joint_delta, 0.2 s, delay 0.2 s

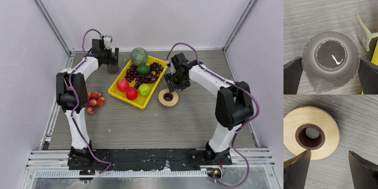R joints 21 105 80 -46 1 1, 358 -165 87, 31 10 -95, 34 -94 1, 64. L joints -6 124 97 -12 3 2, 578 235 110, 77 -14 -63, -17 -98 0, 83. Camera -113 15 853, 50 2 -87, 0 -100 -3

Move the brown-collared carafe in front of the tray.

R500500500500500500499 L497511508527497498501
